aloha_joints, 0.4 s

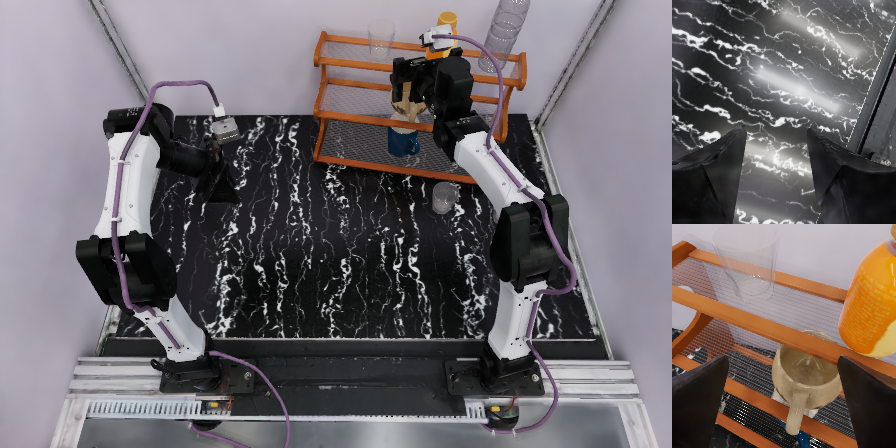R joints 15 114 101 8 0 0, 595 -140 329, 96 27 -7, 27 -96 -1, 90. L joints 7 101 105 -88 49 65, 329 241 258, 16 -74 -65, -89 -39 22, 51. Camera -168 9 967, 50 2 -86, 1 -100 -2
[0.126, 1.770, 1.831, -1.535, 0.861, 1.139, 0.55, 0.268, 1.986, 1.759, 0.144, 0.005, 0.008, 0.97]

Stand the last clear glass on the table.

[0.126, 1.770, 1.831, -1.535, 0.861, 1.139, 0.54, 0.324, 2.133, 1.888, 0.309, 0.007, -0.004, 0.98]
